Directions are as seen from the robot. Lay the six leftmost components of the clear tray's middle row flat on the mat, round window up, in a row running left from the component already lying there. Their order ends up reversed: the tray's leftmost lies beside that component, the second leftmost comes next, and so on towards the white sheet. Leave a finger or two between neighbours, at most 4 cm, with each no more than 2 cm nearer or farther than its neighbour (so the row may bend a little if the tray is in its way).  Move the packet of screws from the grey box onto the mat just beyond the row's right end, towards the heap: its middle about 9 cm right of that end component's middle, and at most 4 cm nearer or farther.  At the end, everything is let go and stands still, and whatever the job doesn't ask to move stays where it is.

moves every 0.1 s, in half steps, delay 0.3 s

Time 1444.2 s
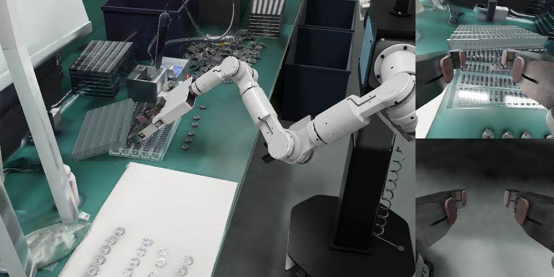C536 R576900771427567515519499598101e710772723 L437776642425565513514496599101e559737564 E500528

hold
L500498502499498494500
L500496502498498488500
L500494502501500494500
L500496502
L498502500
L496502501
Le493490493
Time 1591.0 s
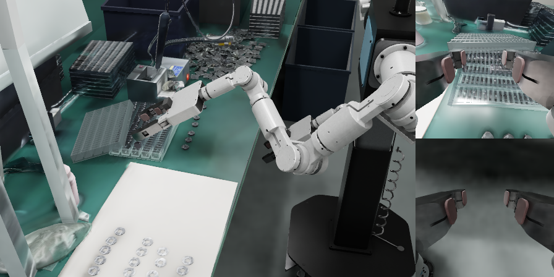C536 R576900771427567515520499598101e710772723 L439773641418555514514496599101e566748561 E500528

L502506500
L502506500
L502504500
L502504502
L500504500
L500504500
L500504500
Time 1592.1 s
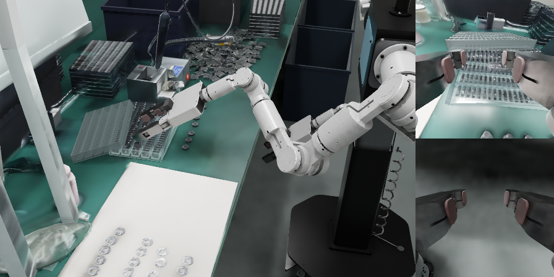C536 R576900771427567515520499598101e710772723 L440774642418555514514496599101e566749561 E500528

L500504500
L500504498
hold
hold
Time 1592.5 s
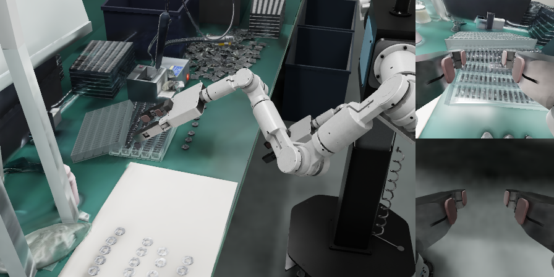C536 R576900771427567515520499598101e710772723 L439775642417555514514496599101e566749561 E500528

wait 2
L498504498501500496500
L498504498
L496500499499500496500
L496502499499500494500
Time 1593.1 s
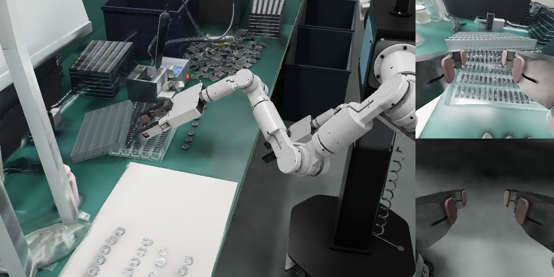C536 R576900771427567515520499598101e710772723 L439775643418555515515496599102e566749561 E500528

hold
L496500501499500496500
L496502501499500494500
L496500499499498494500
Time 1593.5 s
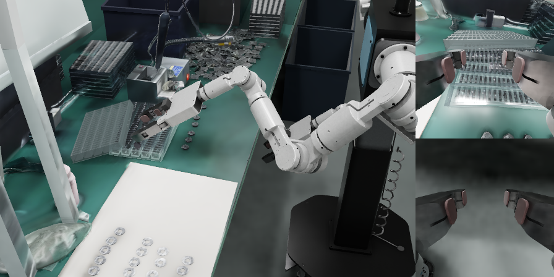C536 R576900771427567515520499598101e710772723 L438775642420558515515496599101e565746562 E500528

L496502501
Le492492489
L498502500e491494487
L498502498
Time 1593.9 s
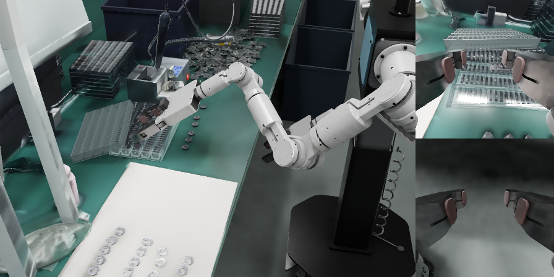C536 R576900771427567515519499598101e710772723 L437775642422561513514496599102e563744563 E500528

L500502500
hold
L502500498
L504498499
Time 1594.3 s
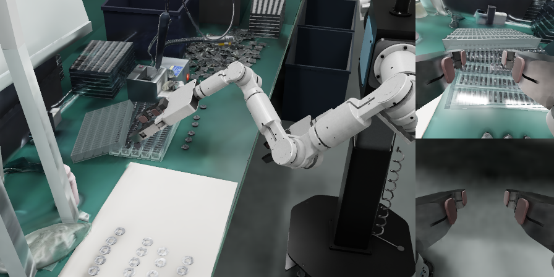C536 R576900771427567515520499598101e710772723 L437775642422561513514496599102e562743563 E500528

hold
hold
L498502500
L496504499
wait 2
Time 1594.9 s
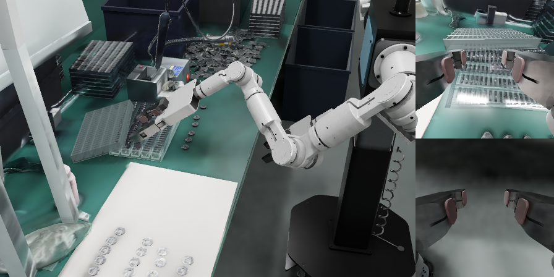C536 R576900771427567515520499598101e710772723 L437775642422561513514496599101e562743563 E500528

hold
L504498499
L504496499
L502498500
hold
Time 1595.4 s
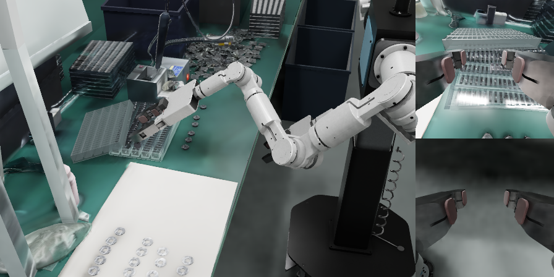C536 R576900771427567515520499598101e710772723 L437775642422561513514496599101e562743563 E500528

L500502502
L498502500
hold
hold
hold
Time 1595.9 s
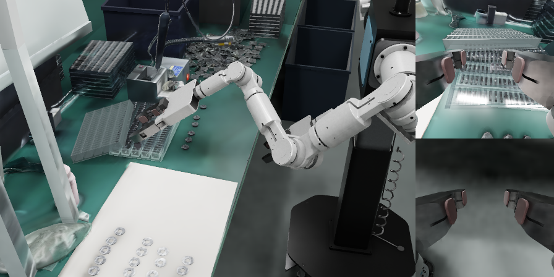C536 R576900771427567515520499598101e710772723 L437776642422561513514496599101e562743563 E500528

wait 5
L502498502
L500494502
L500490500
L498488500
L498488500
L498486500
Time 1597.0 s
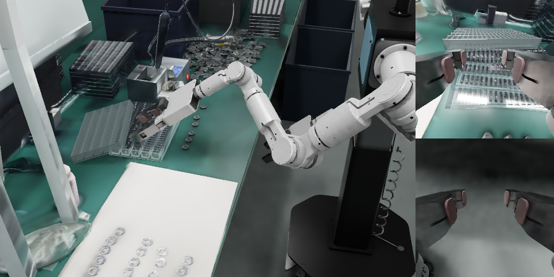C536 R576900771427567515520499598101e710772723 L437775642422561513513496599101e562742563 E500528

L496486501
L496486501
L498486500
L500490500500502502500
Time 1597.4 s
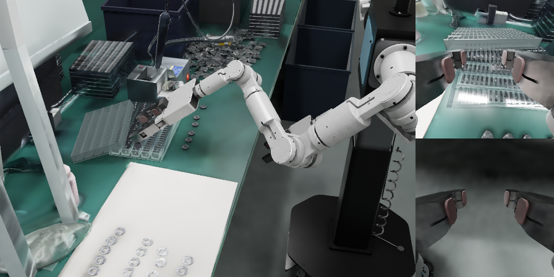C536 R576900771427567515520499598101e710772723 L437774642422562513513496599101e561742563 E500528

L502492498501502504500e499506484
L503496495
L503498495501500504500
L503496495
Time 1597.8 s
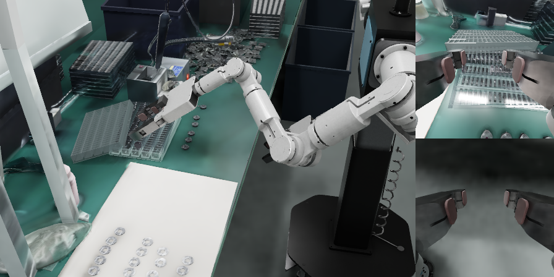C536 R576900771427567515520499598101e710772723 L437772641422561513513496599101e561741563 E500528

L503498495498500502500
L502498498
L504500497501500504500
L503498495
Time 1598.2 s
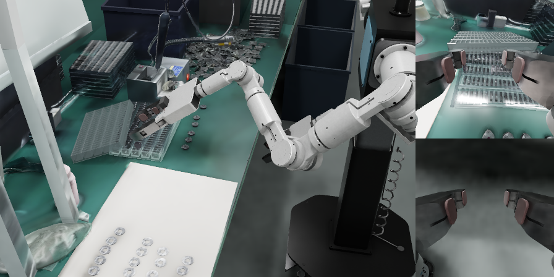C536 R576900771427567515520499598101e710772723 L437772641420559514514496599101e562743561 E500528

L505502493
L503500495500500502500
L501500496501500504500e514518499
L503500495e514518499
